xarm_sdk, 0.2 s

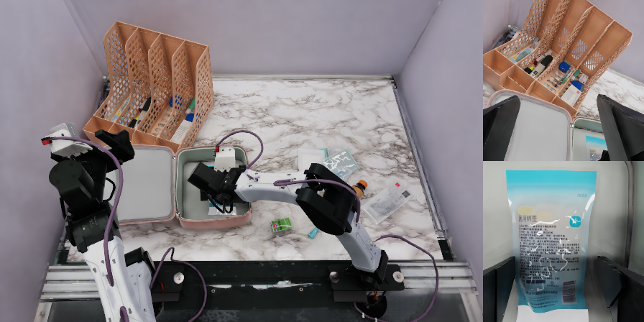R 275 98 22, 65 4 -76, 7 -100 1, 88. L 267 361 310, 99 12 -6, 13 -91 40, 89. Camera -172 50 968, 50 -1 -87, -1 -100 1
right.set_servo_cartesian([275.3, 98.2, 22.5, 179.6, -40.6, 4.5])
right.set_gripper_position(848)
left.set_servo_cartesian([267.2, 361.5, 310.4, 98.2, -66.2, 89.4])
left.set_gripper_position(850)

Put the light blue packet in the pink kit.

right.set_servo_cartesian([273.3, 98.6, 26.3, 179.7, -40.1, 4.8])
right.set_gripper_position(850)
left.set_servo_cartesian([267.3, 361.5, 310.2, 98.2, -66.1, 89.3])
